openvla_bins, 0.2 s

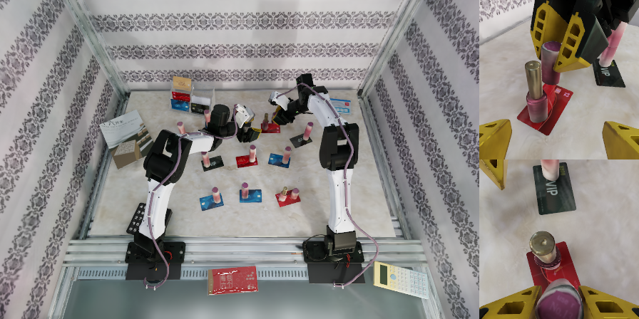R 150 -178 1107, -60 19 77, 32 -83 45, 24. L 63 -139 1076, 86 -19 47, 44 75 -49, 63. Camera 957, -2 -50 -87

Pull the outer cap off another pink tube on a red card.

129 137 136 124 128 127 0 87 145 113 124 127 133 175
